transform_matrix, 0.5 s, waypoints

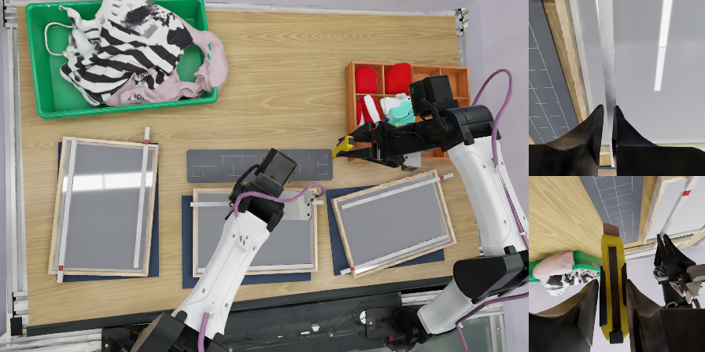R 410 -115 135, -11 53 -84, -98 8 18, 28. L 296 94 44, -3 -24 -97, -100 0 3, 9. Camera 304 199 864, 7 -18 -98, -2 -98 18
right matrix: -0.158 -0.981 -0.108 0.410 -0.842 0.077 0.534 -0.115 -0.515 0.176 -0.839 0.135; gripper: 0.028
left matrix: 0.002 -1.000 -0.026 0.296 -0.972 0.004 -0.236 0.094 0.236 0.025 -0.971 0.044; gripper: 0.009

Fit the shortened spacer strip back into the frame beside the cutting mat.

right gripper: 0.000
left matrix: 0.002 -1.000 0.008 0.306 -0.965 -0.004 -0.261 0.116 0.261 -0.007 -0.965 0.076; gripper: 0.000
